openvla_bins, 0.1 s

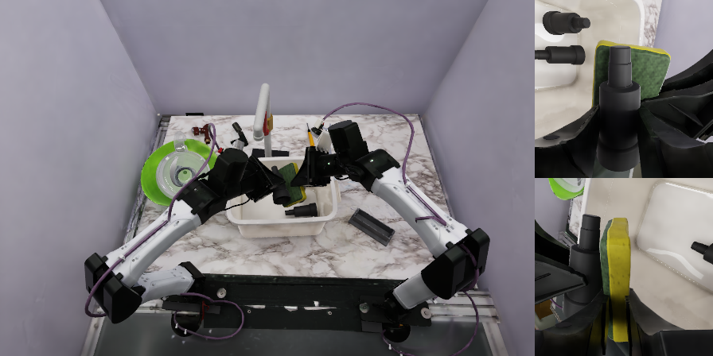R 82 8 823, -72 6 69, 69 8 71, 13. L 22 13 820, 61 -24 75, 55 -55 -63, 37. Camera 974, -3 -53 -85

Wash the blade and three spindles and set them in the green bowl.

130 133 124 129 128 128 0 128 128 128 128 128 128 0
